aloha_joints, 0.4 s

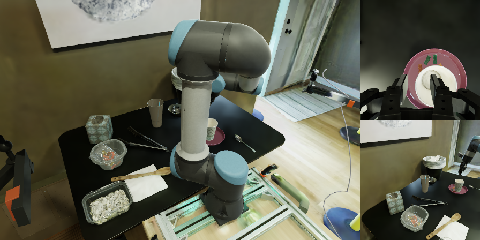R joints -228 -88 124 -130 -75 -75, 446 -203 229, 25 12 -96, 46 -89 1, 30. Camera -355 387 852, 72 -39 -58, -47 -88 1
[-3.986, -1.540, 2.170, -2.277, -1.305, -1.309, 0.35]

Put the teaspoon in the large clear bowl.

[-4.210, -1.269, 2.167, -2.495, -1.476, -1.336, 0.35]
